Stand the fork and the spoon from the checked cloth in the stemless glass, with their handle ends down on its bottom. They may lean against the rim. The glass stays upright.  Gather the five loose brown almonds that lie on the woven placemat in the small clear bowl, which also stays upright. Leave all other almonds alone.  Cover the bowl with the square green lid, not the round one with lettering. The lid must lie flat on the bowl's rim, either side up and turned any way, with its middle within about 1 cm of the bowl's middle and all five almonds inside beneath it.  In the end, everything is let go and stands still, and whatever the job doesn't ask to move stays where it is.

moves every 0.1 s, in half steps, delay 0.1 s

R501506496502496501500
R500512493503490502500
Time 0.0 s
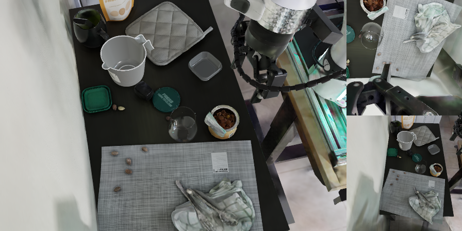C564 R536665340483597481533487406088e653595408

R502534477510474507500
R499554463518458510500
R498586440527432514491
R496610424535414517491
R497632410540398516487
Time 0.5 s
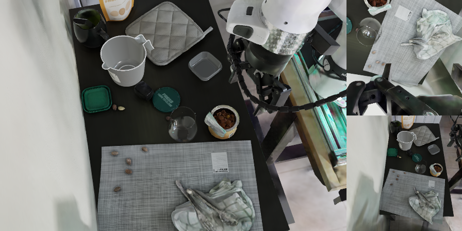C564 R537673335483598486553497415082e648594406

R495642402545388516494
R493648398546382510489
R491648394549380507495
R490648391548380501490
R486644383548382497494
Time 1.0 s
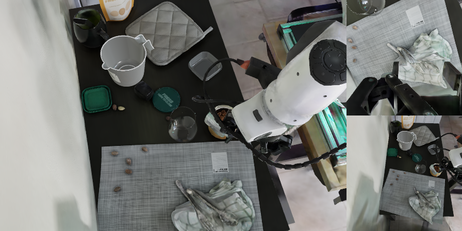C564 R538699319479598503594521473066e629590396

R485642382547384491488
R482642378548386490493
R482634385544394486490
R484624394542404485500
R483596415536426486495
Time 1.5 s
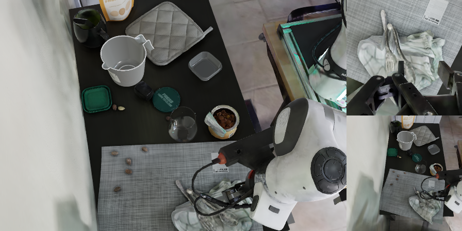C564 R539725301475596516587514548051e603595378

R484570433530442489500
R481540453521462495500
R483518469514476497500
R485500480507488500500
R486492488506492502500
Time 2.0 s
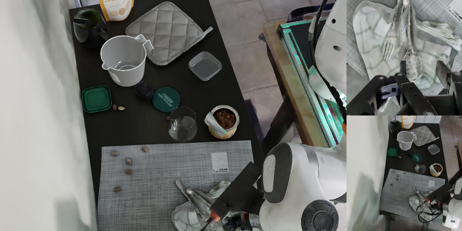C564 R538738292476595522569501572048e590604366

R489488492503494502500
R492490494503496502500
R493492495
R495492497
R498496496
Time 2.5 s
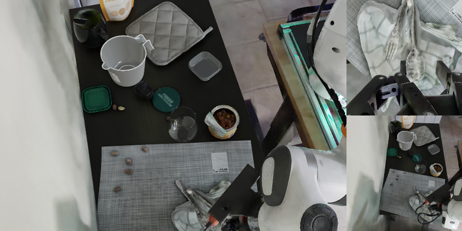C564 R537737292475594522567500574048e590605366

hold
hold
hold
hold
hold
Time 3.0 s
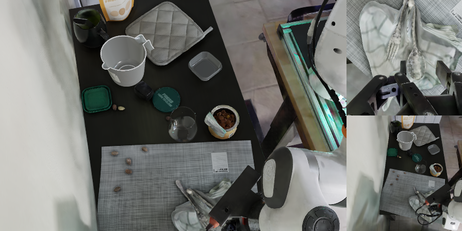C564 R537737291475594523567500574048e590605365

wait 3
R497504501
R496508499
R494518498
R491528499
R490540498
R488548496
R489550495
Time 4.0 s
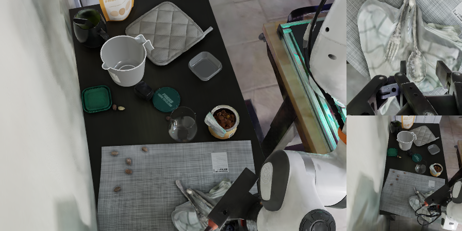C564 R537740291475594524566498575048e588607364

R493550493496504502500
R494544491494504501500
R497538491494504501500
R497528491493504503500
R497522491493504503500
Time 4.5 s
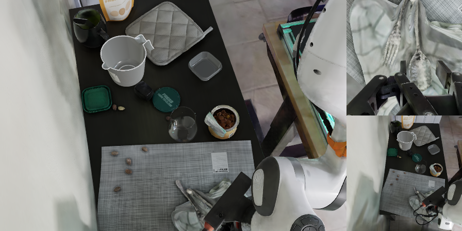C564 R536748292476594525566497575048e584610361

R498516492493504503500
R498512492495504504500
R500508493495502504500
R501506496495502504500
R502506497494502501500
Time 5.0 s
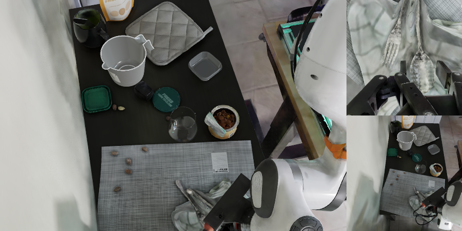C564 R536750292475594525567497575048e583612360

R503506502494504501500
R503506502494504501500
R503506502494504501500
R504506501494502501500
R504506501494502501500
R504504501
R505502503
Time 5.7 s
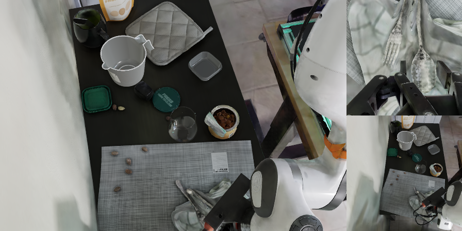C564 R536751291475594524567499574048e583612360

R503498502
R502496504
R501494503
R499494504
R498492503
R499492502
R499494502
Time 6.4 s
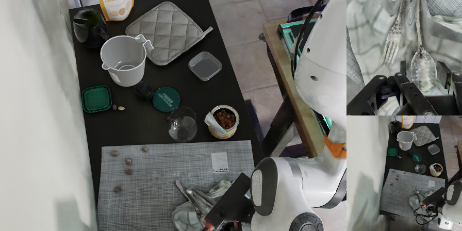C564 R536751292475594523567500574048e584611360

hold
hold
hold
hold
hold
R500502500500500500460
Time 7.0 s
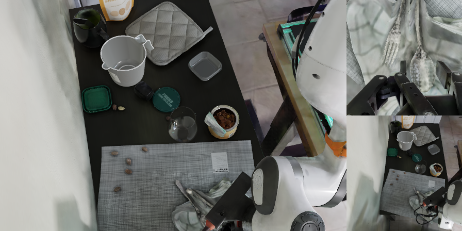C564 R536751292475594523567500574048e584611361

R500502500500500500460
R500502500500500500460
R498500499500500500465
R498500499500500500466
R499500497500500500466
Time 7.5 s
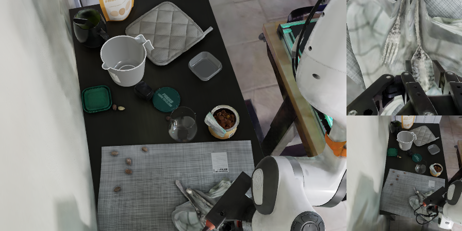C564 R536751292475594523567500574034e584611361

R499494497
R498488496
R498470496
R495450497498502499490
R494418501493502493490
R496392509490504486490
R496364524484506477490
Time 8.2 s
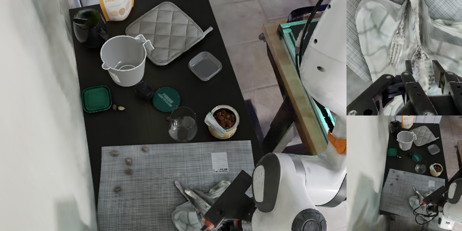C564 R535747291474594521568502573034e586609362

R493346539480508469490
R491330555475508463490
R489322565469510457490
R485328577465510452490
R482338585462510449490
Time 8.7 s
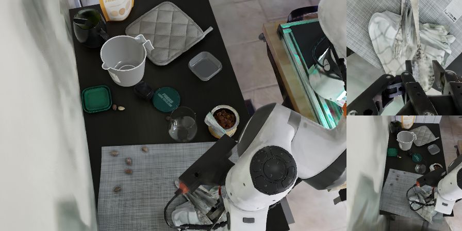C564 R530716296496600505574500567034e596597377

R476366591462508449490
R469390590462508449490
R459424594464506450490
R451450595465506452490
R443474597465504452490
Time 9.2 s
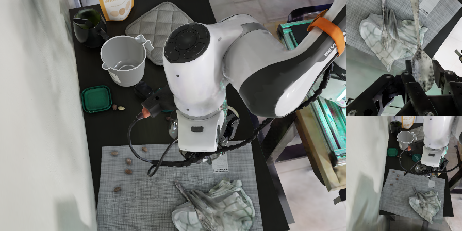C564 R523694317523596484579491560034e604593388

R437490598465504452490
R433502590466502454490
R430508583466502454490
R440508558470500462490
R449504538473500469490
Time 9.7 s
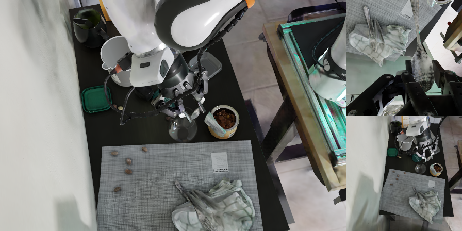C564 R513694340544584468580479557034e592596393

R463498511478496480490
R476490496483496486490
R486484485484494491490
R491482482487494494490
R493482483487494494490
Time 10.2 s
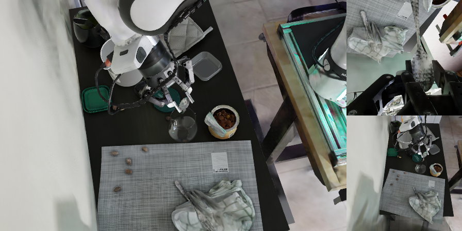C564 R508696346551577463579475557034e583601396

R494484484487496494490
R494488484487496494490
R495492487489496495490
R494496491492498497490
R495498497
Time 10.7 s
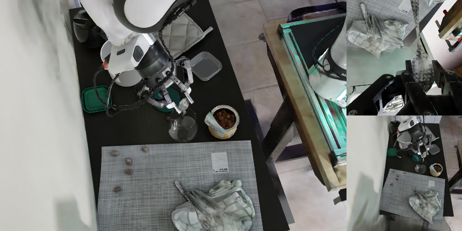C564 R508694344553575461577476559034e581602396

hold
hold
R503498499
R503498499
R504498501
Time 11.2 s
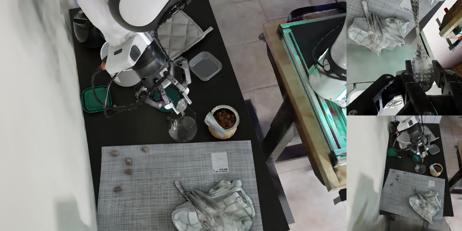C564 R507694344554574459577477560034e580603396

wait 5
R502504501
R502510501
R501528503501500503490
R498546503
R495570507
R492590509
R491606513
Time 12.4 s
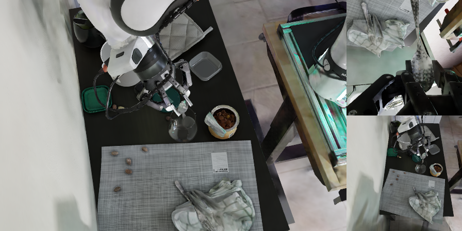C564 R507698344554574459577477559034e579603396

R491614516
R493610517
R495604518504498505490
R496590519504498505490
R499578519504496505490
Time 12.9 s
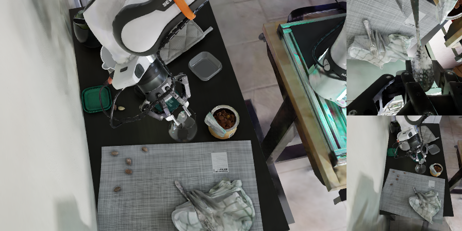C564 R507714345554573458578477559034e574607397

R500562517504496505490
R500552517504496505490
R498540513504496505490
R498532513504496505490
R496526512504498505490
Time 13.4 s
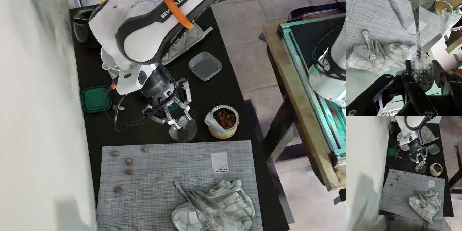C564 R508722347554573458577477559034e572608397

R496524512504498505490
R496522512504498505490
R496522512504496505490
R496520509504496505490
R496520509504496505490
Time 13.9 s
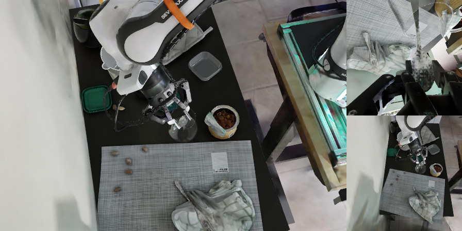C564 R508722347553574458578477559034e572608397

R497518508
R499514504
R499508502
R499504497
hold
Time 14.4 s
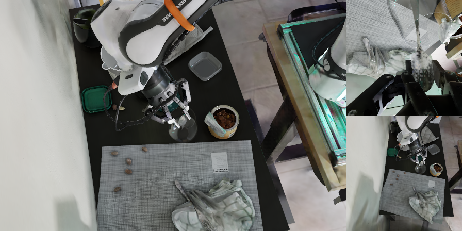C564 R508725348552575460577478560034e571609397

hold
hold
hold
hold
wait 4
R498498499498500499520
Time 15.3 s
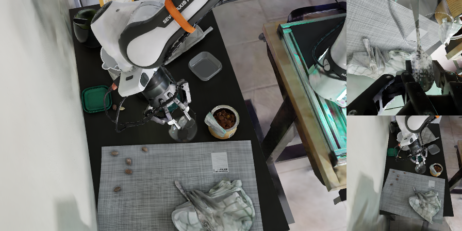C564 R508725348553575460577478560034e571609396

R498498499500500500520
R498498499500500500520
R498498499498500499513
hold
hold
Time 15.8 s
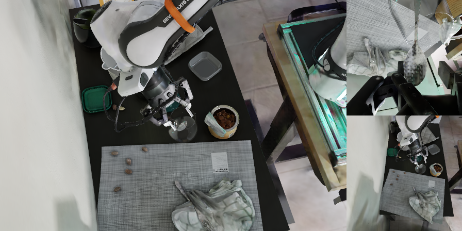C564 R508725348552575460577478560054e571609396

R499494502
R498490503
R493476507
R489464512
R489448509503500499500
R491436503504502501500
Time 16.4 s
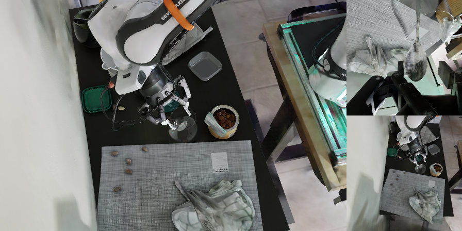C564 R506722348552575460577479560054e572608396

R503434482511502508500
R513434463516502511500
R531446427525500520495
R546460398532500527495
R557476379539500535494
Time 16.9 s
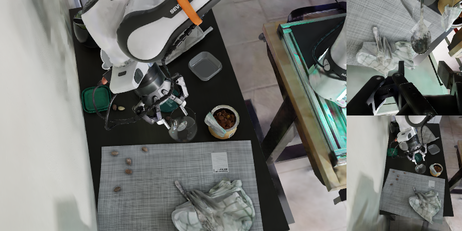C564 R504713342547581465578480559050e577605394

R565488375541502539500
R564498379540502540495
R560508386540504540500
R555528390541504543494
R548546389543506547500
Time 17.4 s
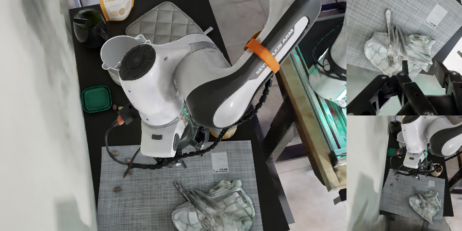C564 R513711315527596488581484556043e587600383

R546574388543504550493
R542596383545504551500
R534612395540504545495
R523618404535504541500
R503600426526506533500
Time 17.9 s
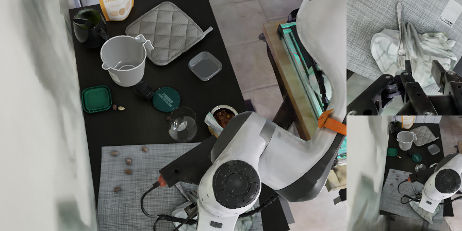C564 R523723295496598518584494553034e588603370

R492582445521506526500
R486552468513506516500
R484528484509506511500
R485508494505506506500
R488500499504504505500
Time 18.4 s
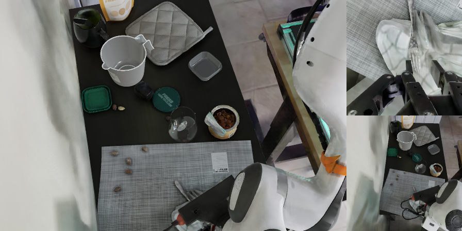C564 R524737286484595528585499552033e584612358

R494496501502504504500
hold
hold
hold
hold
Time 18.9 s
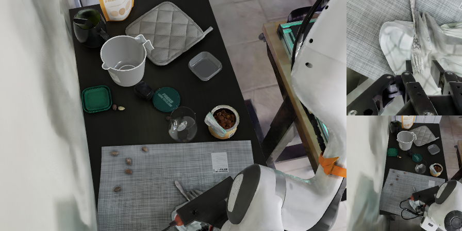C564 R523736286483595528586500552033e584613358

hold
hold
hold
hold
hold
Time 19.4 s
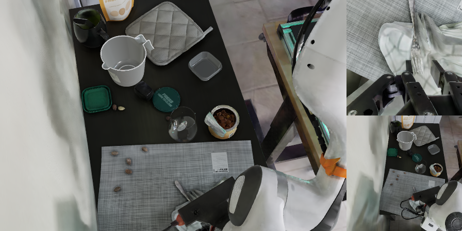C564 R523736286483594529586500551033e584613357

R500506500
R500512500501498498500
R499528497501494498500
R501542496500492500500
R500556493500492500500
R500568490497492501500
R500568490496494499500
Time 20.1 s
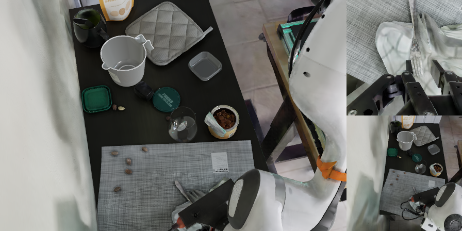C564 R524742287482593531585499553033e583615356

R500564490496494499500
R500552490496496499500
R498542489494498501500
R498532489494498501500
R498526489493498500500
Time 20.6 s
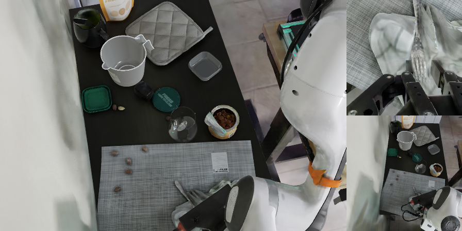C564 R524752288482593531584498555033e580620353

R498518489493498500500
R498514489494500501500
R500510490
R503508492
R505506496
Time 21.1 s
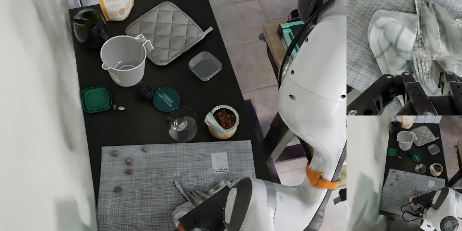C564 R524754287481593531584499555033e580621352

R507506497
R507506497
R507506497
R507506497
R506506499
R507506500
R506504502
R505502503
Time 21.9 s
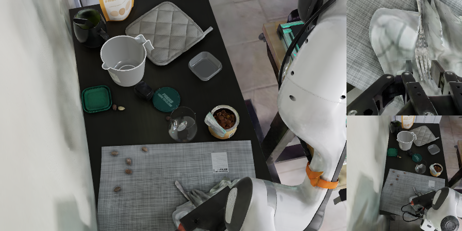C564 R524755287481594530584500555033e580621352

R502498504
R501496503
R499494502
R499492502
R499492502
R499494502
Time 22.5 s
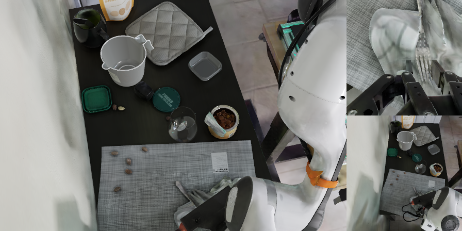C564 R525755287481594529583500555033e580621352

R501494503
R501496503
hold
hold
hold
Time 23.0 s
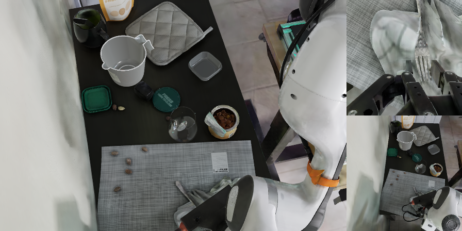C564 R525754287481594529583500555033e580620353

hold
R499502502498500499466
R499502502498500499466
R500502500498500499470
R499500497498498499480
R502500497498498499480
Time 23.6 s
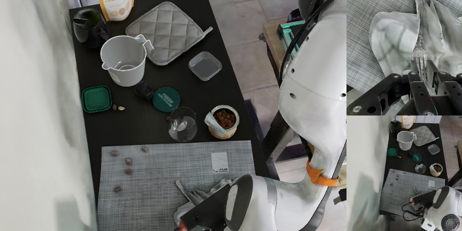C564 R524755288481594529584500555019e580620353

R502500497500498500480
R502496497
R501490496
R501472496498500499490
R499456497
R507426505492502497490
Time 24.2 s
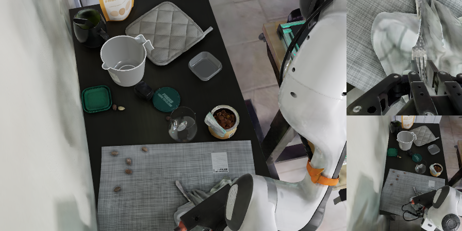C564 R524753287480594528584501555019e581619354

R515406513488504496490
R528380529478510497490
R538364543469512496490
R551350560459516496490
R560340575452518496490
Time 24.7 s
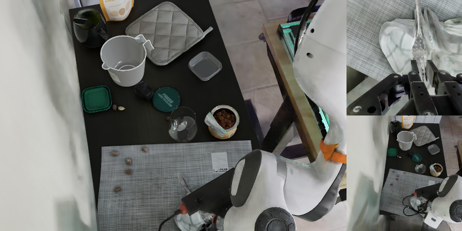C564 R525736288482597517586508550019e588608364

R563334588447522495490
R565332599443522494490
R560338610441524493490
R553344617440524492490
R536364627440524492490
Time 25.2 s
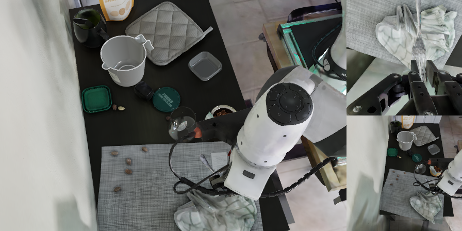C564 R533707301488598484594516530019e614591388

R524380631438524491490
R513408626440520488490
R508430618443516484490
R493454608445512481490
R478468599446510480490
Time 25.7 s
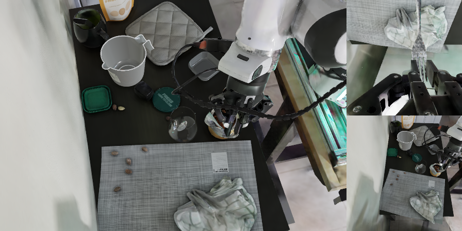C564 R533689328488587452598517506019e638591410

R450478592444508478490
R424484588441508476490
R395488581439508475490
R367492573439508475490
R349498556448504476490
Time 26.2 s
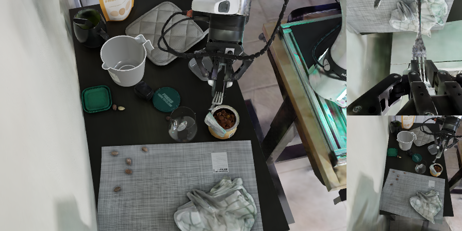C564 R526688348492568428600504492019e637593419

R340506545458502480490
R356512524471498485490
R377514509482494490490
R409512495491492496490
R434504490496492499490
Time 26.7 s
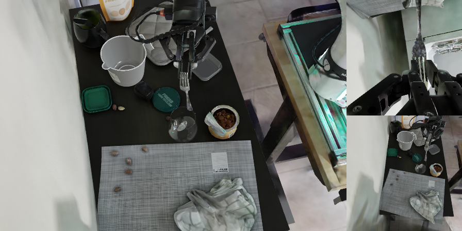C564 R506689360494544411598485486019e609591407

R454494490496492502490
R465484490497492505490
R471478492495494507490
R474478492495494507490
R477480491495494507490
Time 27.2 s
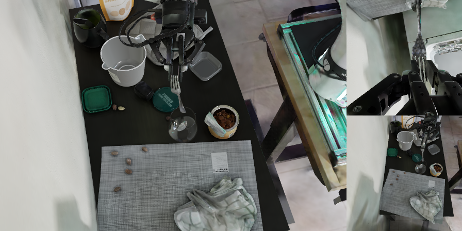C564 R502691360496544410598483487019e601593402

R478480490497494505490
R480486491498494503490
R486494493
R492500494
R497504498
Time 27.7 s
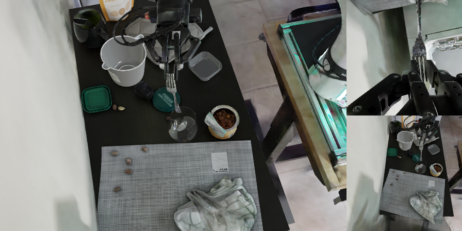C564 R499688359497542409598485490019e599593400

hold
hold
R503496502
R503496502
R503496499
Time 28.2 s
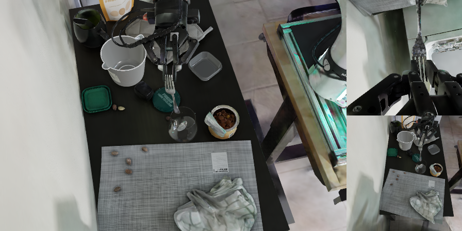C564 R498689359498543410598485491019e598594399

R504496498
R504496498
R504496498
R504496498
R504502498
R501508498
R501526498
R499542497498498499490
R498570499
R496592499501496496490
R495608504
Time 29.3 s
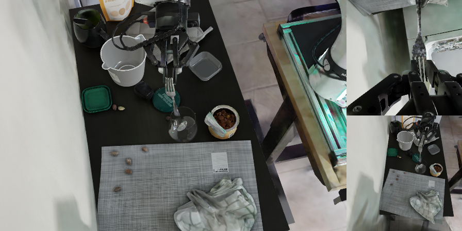C564 R499692358498542409599485491019e595595397

R494616505
R494612505
R493604507
R493590507
R493576507
